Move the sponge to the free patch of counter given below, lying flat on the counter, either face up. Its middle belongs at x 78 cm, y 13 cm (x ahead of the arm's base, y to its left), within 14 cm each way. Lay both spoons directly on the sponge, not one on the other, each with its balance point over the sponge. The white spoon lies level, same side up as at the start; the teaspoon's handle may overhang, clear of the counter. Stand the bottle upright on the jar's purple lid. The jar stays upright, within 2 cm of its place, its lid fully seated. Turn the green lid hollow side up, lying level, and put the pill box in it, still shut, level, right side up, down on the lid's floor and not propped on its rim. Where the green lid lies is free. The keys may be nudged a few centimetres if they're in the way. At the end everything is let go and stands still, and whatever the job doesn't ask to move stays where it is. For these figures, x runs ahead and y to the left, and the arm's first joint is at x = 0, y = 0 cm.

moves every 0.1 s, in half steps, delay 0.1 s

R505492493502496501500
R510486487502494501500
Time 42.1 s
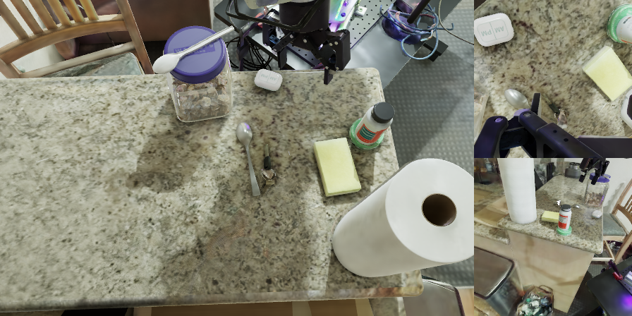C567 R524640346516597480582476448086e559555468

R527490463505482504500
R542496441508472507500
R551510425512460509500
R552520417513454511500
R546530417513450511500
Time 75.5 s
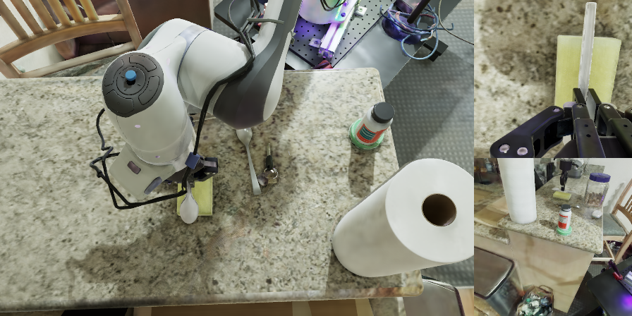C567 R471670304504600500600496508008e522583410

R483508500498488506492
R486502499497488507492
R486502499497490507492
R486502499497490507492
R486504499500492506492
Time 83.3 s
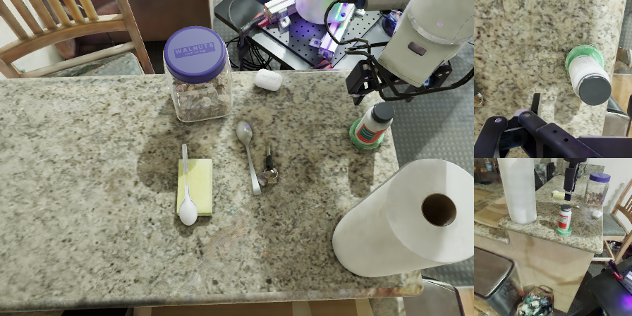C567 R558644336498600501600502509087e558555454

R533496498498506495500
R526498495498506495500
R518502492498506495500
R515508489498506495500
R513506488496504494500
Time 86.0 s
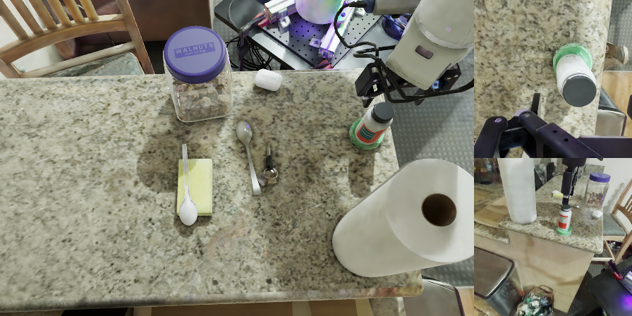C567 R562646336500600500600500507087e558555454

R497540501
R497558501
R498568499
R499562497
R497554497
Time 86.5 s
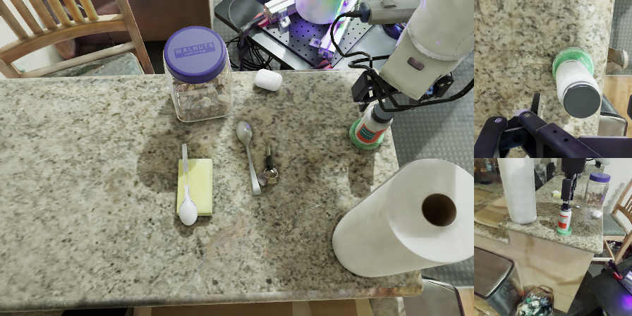C567 R562652337501600503600499507087e557556452

R497544497494500504500
R497538497494500504500
R497534497494500504500
R495528496494500504500
R495526496494500504500
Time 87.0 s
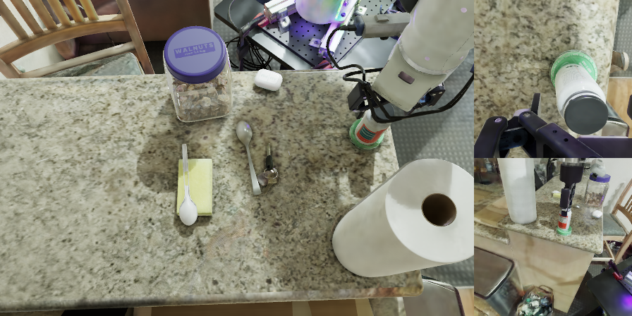C567 R563658337502600503600498507087e557556449

R495528496491500505500
R494530498491500505500
R494526498493500506500
R494520498494500504500
R494514498493500506500
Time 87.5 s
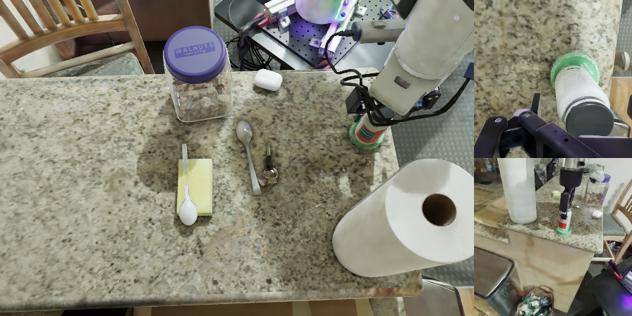C567 R563662337502600503600498507087e556556448

R495510496493500506500
R494510498493500506500
R494510498493500506500
R496510500494500504500
R497506503
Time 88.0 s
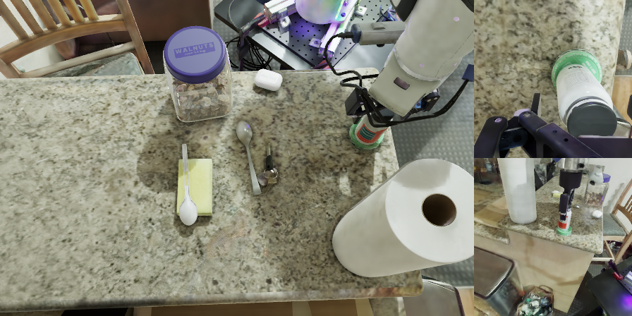C567 R562663336501600502600499506087e556556448

R497500503
R497496503
R497494503
R497494503
R497496501
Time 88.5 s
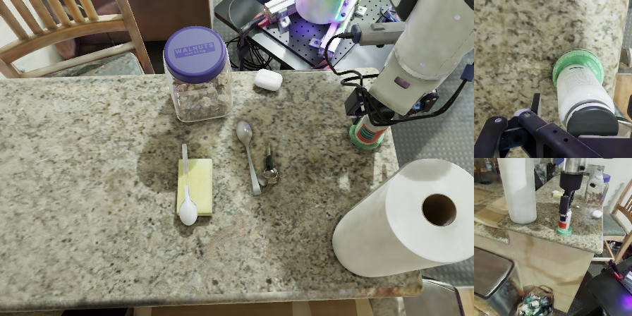C567 R562663336500600500600500507087e557556449

hold
hold
hold
hold
hold
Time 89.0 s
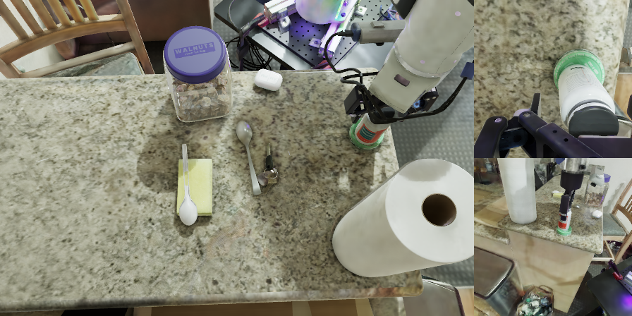C567 R562663336500600500600500506087e557556450

hold
hold
R500502500502498501460
R500502500502498501460
R500502500502498501460
R500502500502498501460
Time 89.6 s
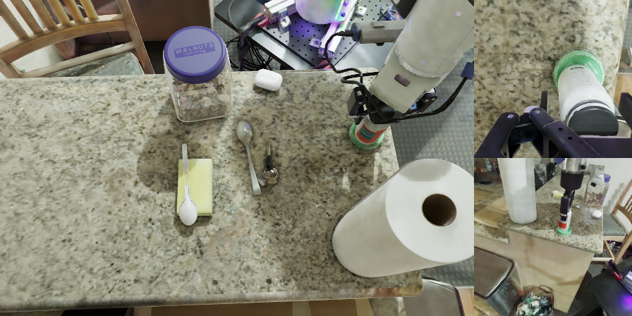C567 R562663336500600500600500506068e557556450

R500502500503500499460
R500502500503500499460
R500502500503500499460
R500500500503500499460
R500500500503500499460
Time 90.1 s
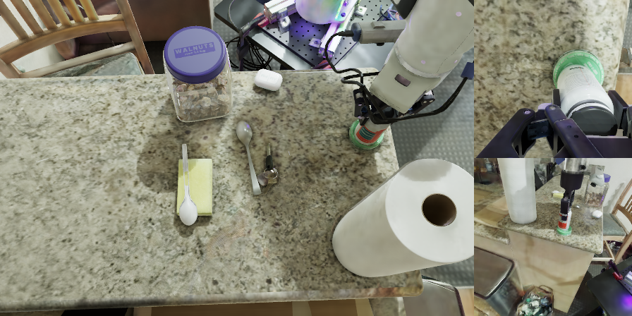C567 R562663336500600500600500507051e557556449

hold
hold
hold
hold
R500484500
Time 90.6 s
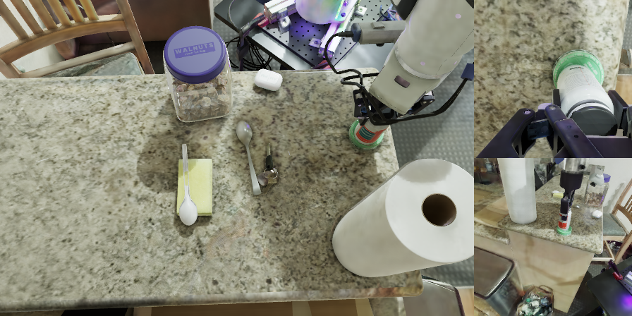C567 R562663336500600501600500506051e557556449

R500468500
R496432500
R490398498
R468370505
R446354511494498500490
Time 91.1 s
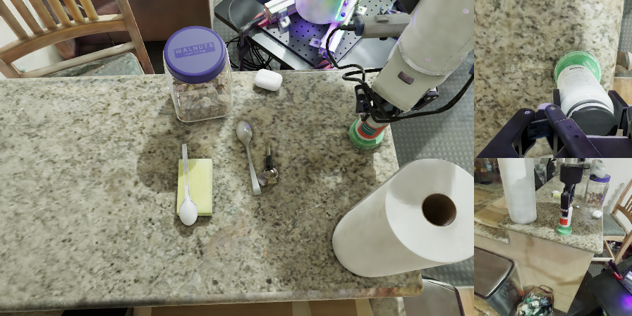C567 R561657336500600503600500506051e557556450

R421358520492498499490
R405368527493498497490
R407394530494498498490
R416414527495498496490
R424430524495498496490
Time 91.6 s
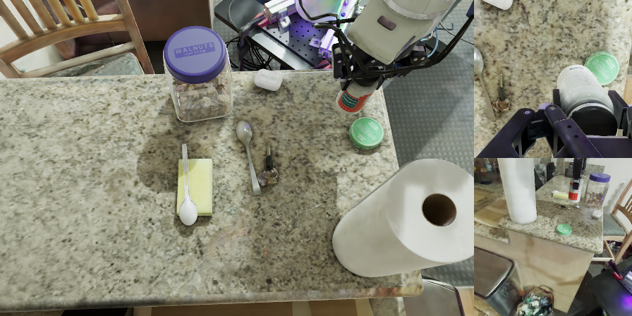C567 R544635340498600502600501505051e557555457

R453450516495498496490
R451454515494498498490
R446454517494496498490
R432448520494496498490
R444454517494496500490
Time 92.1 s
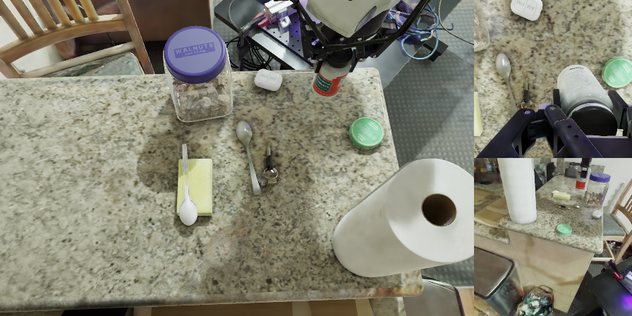C567 R532628343500600503600500505051e556555459

R440454517494496500490
R435456517496496500490
R425454522
R440460517
R436462516495498502490
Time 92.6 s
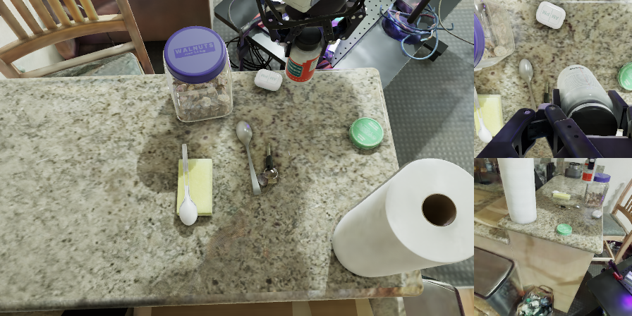C567 R519623347501600502600499505051e555555460

R431464516495496502490
R418464517495496502490
R435468513
R431470512
R427472512
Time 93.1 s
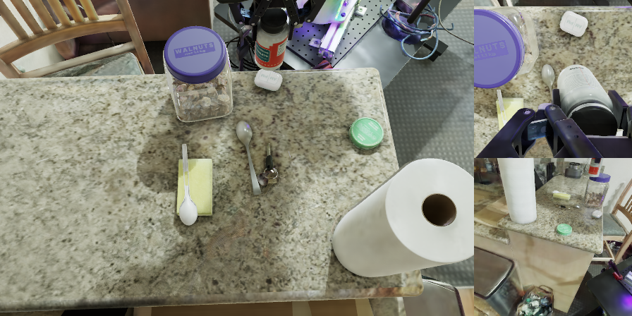C567 R506619351500600501600500504051e554555460

R415472514
R434476509
R430480509
R425482509
R413480513
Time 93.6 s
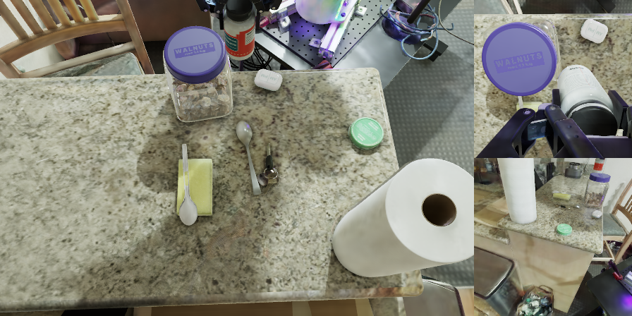C567 R493617355501600501600499504051e551555458

R432482510
R432490508
R438496506
R440500504
R445498504
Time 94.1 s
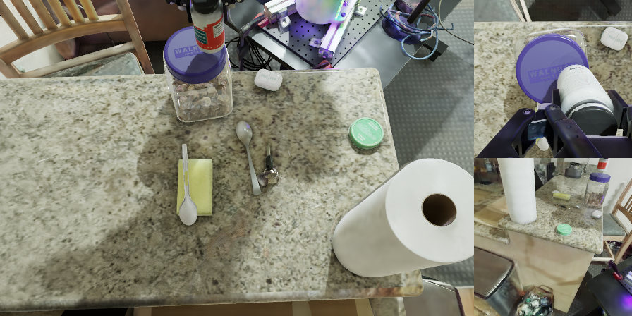C567 R480617358501600502600499504051e548555456

R460504499
R472508493494496504490
R483510489494496504490
R485510488493496506490
R487510489493496506490
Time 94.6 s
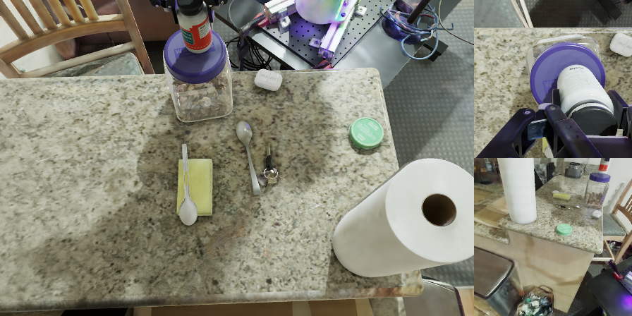C567 R475620360502600503600498504051e546556453

R489510489491496505490
R491512490491496505490
R492514493491496505490
R492510493491496505490
R492504493491496505490
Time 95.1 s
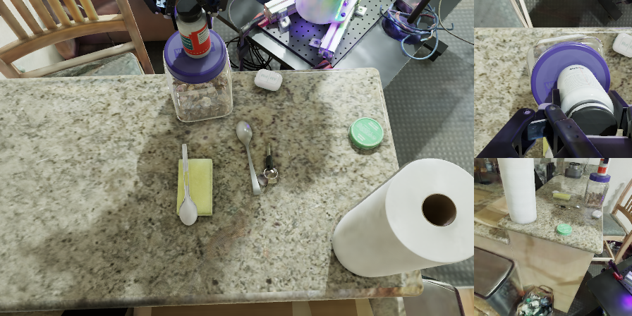C567 R475623359502600504600497504051e545556452

R492500493491498505490
R494500493491498505490
R494500493491498505490
R494500493491498505490
R495500496491498505490
R500500500494498504490
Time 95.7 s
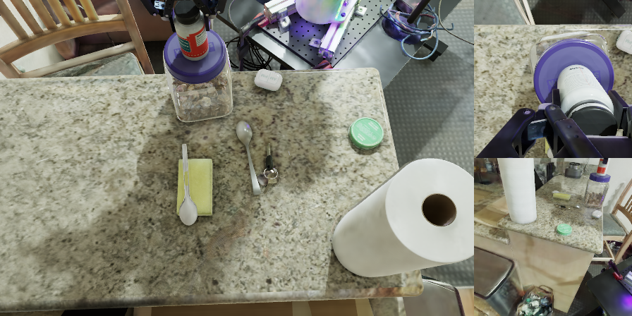C567 R473623358501600502600499504051e545556453

R504500501
R506500502
R506500502
R504498500
R503500499
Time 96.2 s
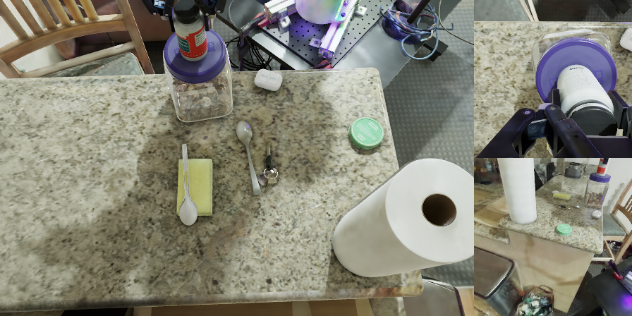C567 R473624359499600500600501505051e546555455

hold
hold
hold
R498498499501500498537
R498498499501500498537
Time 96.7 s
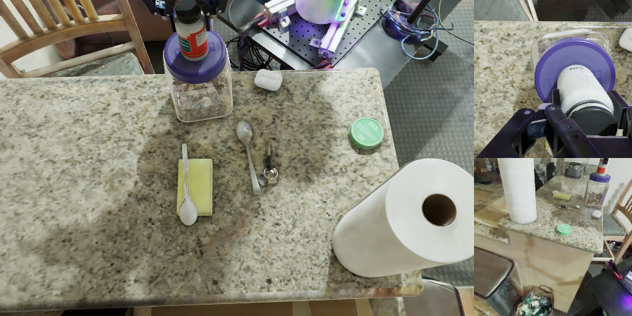C567 R474624358500600500600500505051e546555455

R498498499501500498537
R500498500501500498527
R501498498501500498518
R501498498501500498508
hold
